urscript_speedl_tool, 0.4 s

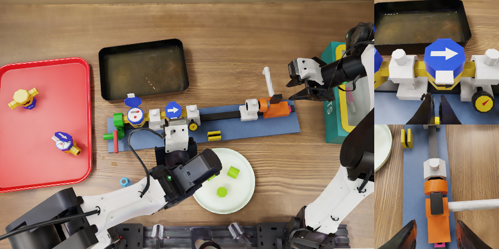R 274 749 337, -64 77 -3, -4 0 100, 36. L -36 795 242, -15 48 87, 99 2 16, 6. Camera 906, 0 95 31, 100 0 0

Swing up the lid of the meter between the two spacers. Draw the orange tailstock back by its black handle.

speedl(in_tool([0.000, 0.000, 0.000, 0.00, 0.00, 0.00]), a=5) # right
rq_move(157) # right
speedl(in_tool([-0.012, 0.001, 0.020, -0.02, 0.01, -0.03]), a=5) # left
rq_move(238) # left
